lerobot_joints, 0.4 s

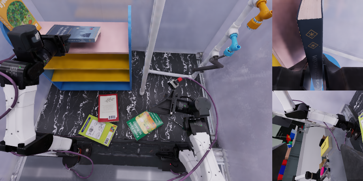R joints 6 49 39 20 -75 82, 164 -112 336, 15 99 3, 30 -2 -95, 96. L joints -6 88 123 -57 -9 -93, 406 253 474, 93 6 -37, 37 1 93, 17. Camera -28 -41 903, 44 0 -90, 4 -100 2
{"right_j1.pos": 6.0, "right_j2.pos": 48.9, "right_j3.pos": 38.5, "right_j4.pos": 19.8, "right_j5.pos": -74.9, "right_j6.pos": 82.0, "right_grip.pos": 97, "left_j1.pos": -6.3, "left_j2.pos": 88.1, "left_j3.pos": 122.6, "left_j4.pos": -56.6, "left_j5.pos": -9.1, "left_j6.pos": -93.2, "left_grip.pos": 17}

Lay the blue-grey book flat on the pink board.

{"right_j1.pos": 6.0, "right_j2.pos": 48.9, "right_j3.pos": 38.5, "right_j4.pos": 19.8, "right_j5.pos": -74.9, "right_j6.pos": 82.0, "right_grip.pos": 97, "left_j1.pos": -4.1, "left_j2.pos": 96.4, "left_j3.pos": 131.7, "left_j4.pos": -57.0, "left_j5.pos": -6.2, "left_j6.pos": -92.7, "left_grip.pos": 0}
